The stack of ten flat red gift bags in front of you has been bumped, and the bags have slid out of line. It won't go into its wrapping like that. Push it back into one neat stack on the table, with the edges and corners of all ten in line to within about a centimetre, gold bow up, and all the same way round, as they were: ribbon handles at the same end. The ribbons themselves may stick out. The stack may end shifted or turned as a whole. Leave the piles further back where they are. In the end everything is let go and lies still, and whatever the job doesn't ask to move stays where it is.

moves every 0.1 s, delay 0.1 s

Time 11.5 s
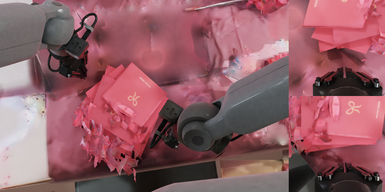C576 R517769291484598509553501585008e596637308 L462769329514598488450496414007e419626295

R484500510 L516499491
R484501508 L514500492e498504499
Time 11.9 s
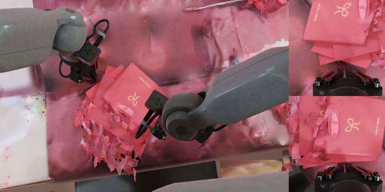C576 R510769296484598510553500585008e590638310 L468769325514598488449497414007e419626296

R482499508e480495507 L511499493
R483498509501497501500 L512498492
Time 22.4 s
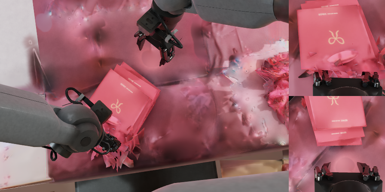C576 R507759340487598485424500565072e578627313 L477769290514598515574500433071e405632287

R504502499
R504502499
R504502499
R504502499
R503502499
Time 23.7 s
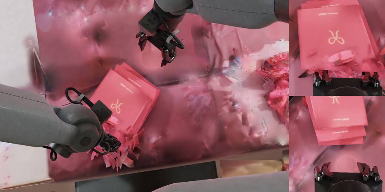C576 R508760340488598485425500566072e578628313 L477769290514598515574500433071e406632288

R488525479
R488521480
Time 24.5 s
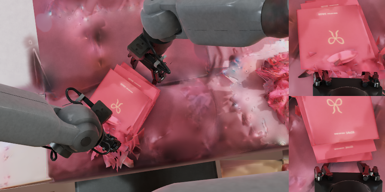C576 R502770330488598485427501568072e576635314 L477769290514598514574500433071e406632288

R493500492 L502500505
R493500492 L504499507
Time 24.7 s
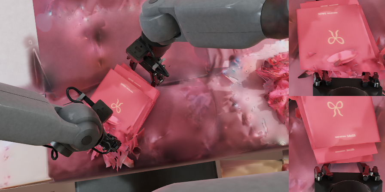C576 R501771328488598485427501568072e576635314 L477769290513598514574499433071e406632288

R492499491 L505499509e507497504
R492499490 L506499510e507497504
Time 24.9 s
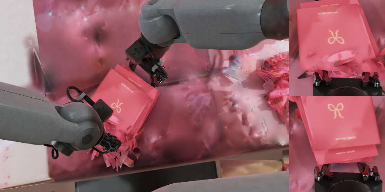C576 R501771328488598486427501568072e576635314 L477769290513598513574499433071e407632288

R491499490e502506499 L506499511
R490499488e503507499 L507498513
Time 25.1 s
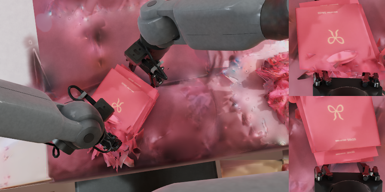C576 R501771327488598486427501568072e576636314 L478770290513598512574499433071e408632289

R490499487498499502500 L507498513
R490500487498499502500 L508498514503500499500
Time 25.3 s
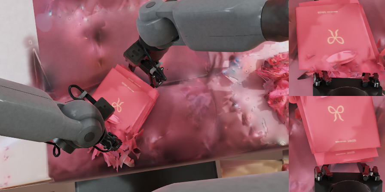C576 R501771327489598487427501568072e577637314 L478770290512599512574499432071e408631289

R490501488498499502500 L508499515503500498500
R493500490498499501510 L506500510502500499510
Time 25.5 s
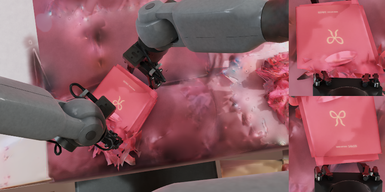C576 R500771326488598486427501568072e577637314 L479770292513598513574499432071e409632290

R494499491498499501510 L504500508502500499510
R494499492499499501507 L504499507502500499508
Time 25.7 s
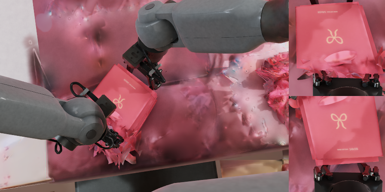C576 R500771326488598486427501568076e577637314 L479770292513598513574499432076e409632290

R493500493 L503498506
R494500493 L503498506
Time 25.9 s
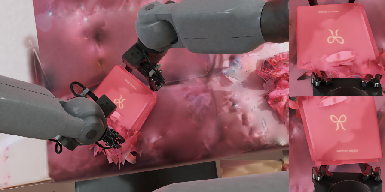C576 R499771325488598486427501568080e577637314 L479770292513598513573499432080e409632290

R495499495 L503498505
R495499495 L502499505
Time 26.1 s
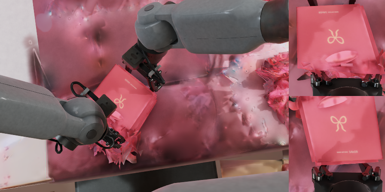C576 R499771325488598486427501568080e577637314 L479770293513598514573499432080e409632290

R496499495 L501499503
R497500497
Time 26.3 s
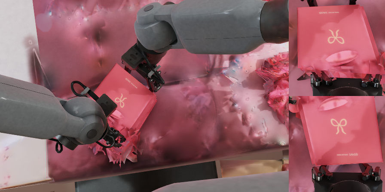C576 R499771324487598486427501568080e577637314 L480770294514598514573500432080e409632290

R498500498
hold
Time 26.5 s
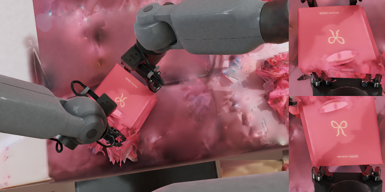C576 R498770324487598485426501568080e576637314 L480770294514598515574500432081e409632290

hold
R503499502499501500500 L497499497
R506497505499502500500 L494498494500502500500
R514497507500507500500 L489498496500507500500
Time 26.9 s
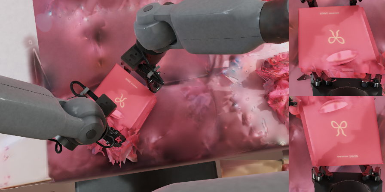C576 R498770323487598484427501568080e577637314 L479770294514598515573500432081e408631290

R521497509501511500500 L485499496499510500500
R528497506501516500500 L478501499499514501500
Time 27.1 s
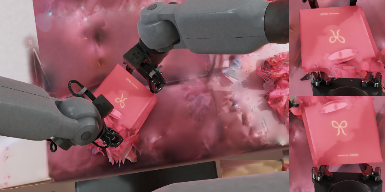C576 R500770324486598484430501572080e580637313 L478769294516598515569500427081e407629289

R530497502501520500500 L474501501498518502500
R528497495501521499500 L472501506499519502500
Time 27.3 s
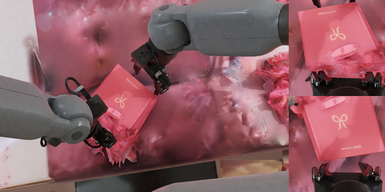C576 R505769324484598487439501580080e586637312 L475768294518598513559500419081e406626288

R526497490500520499500 L474501511500518502500
R521498485500520500500 L477501513499518502500
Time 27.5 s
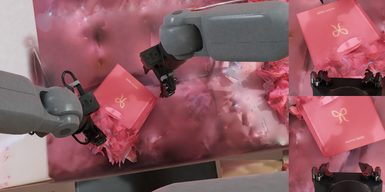C576 R510769322483598490452501588080e593637309 L470768296519598510547500412081e407622288

R520499485500520500500 L480501516499519502500
R516499480500520500500e524502487 L482501519500518502500
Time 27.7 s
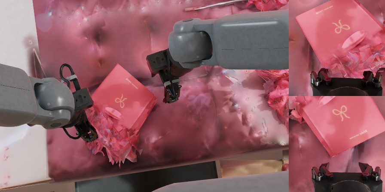C576 R513768319481598492465501594080e599639307 L467768299520598507534500406081e408619288

R513499480500520500500e520501488 L484502519500518502500
R511500479500519499500 L489502521499519502500
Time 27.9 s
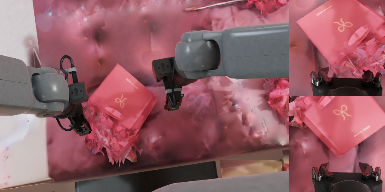C576 R515768314480598495479501598080e603640304 L464768303521598505520500402081e411616290

R508501479500520499500 L491502522499518502500
R504501478501519499500e494489504 L495502524500518501500
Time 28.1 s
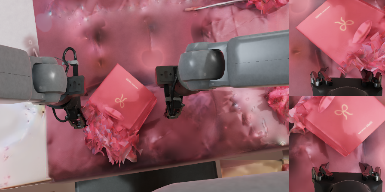C576 R516768310479598497494501600080e605639303 L464768307521598501505500400081e415615292

R501501480501518498500e495498503 L497503523500518502500
R496501480500518498500 L501504522500518502500e513506507
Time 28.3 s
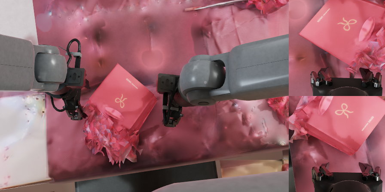C576 R516768305479598501509501600080e604638304 L464768313521598498491500400081e419614293

R491502480500518499500 L505504519500519501500e510510506
R486503480500518500500e487514505 L510504517500518501500
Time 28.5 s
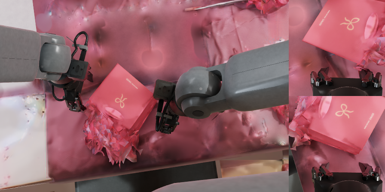C576 R514768302481598504523500597080e603641304 L464768317520598495477500403081e422615295

R484503482500519500500e478508510 L513504517500518501500
R485502488500516499500 L514504513500516501500e511512506
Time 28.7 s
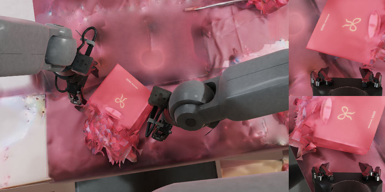C576 R511769297481598507538501593080e601644305 L468768321519598493463501407081e425617297

R485503490500513500500 L511504509500514501500e504514503
R490502496500507500500e481497509 L507503503499507500500
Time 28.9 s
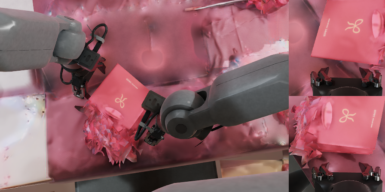C576 R508769295482598509548501588080e596646307 L470769324518598491452501412081e428618298

R493502502e480486511 L504504496
R495501514 L504504491
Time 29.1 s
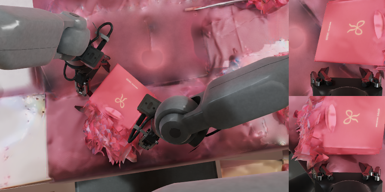C576 R506769292482598508552503585080e593647308 L472769325518598490448501414081e428620298

R497501514 L504504490e489510498
R498501511 L503503491e486512497
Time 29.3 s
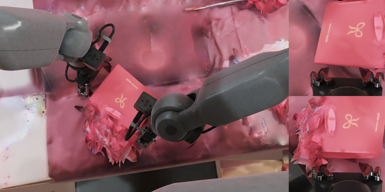C576 R504770294482598509551502586080e590645309 L473769324518598490448501415081e428620298

R497500510e486487507 L503503491
R497500510e485484507 L503503491
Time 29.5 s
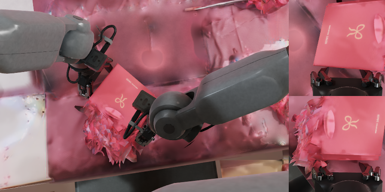C576 R503770295482598508552502586080e589644310 L474769323518598491449501414081e425622298

R500500511 L501503492
R500501509 L502503491e493508498
